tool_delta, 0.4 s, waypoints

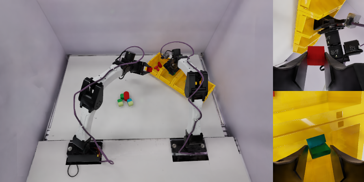R 282 909 725, -4 87 50, 73 -31 60, 42. L 78 784 640, 66 62 42, 18 -68 71, 31. Camera 947, 0 86 51, 100 0 0

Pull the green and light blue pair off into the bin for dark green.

R503501497500501500499 L500500500500500500469
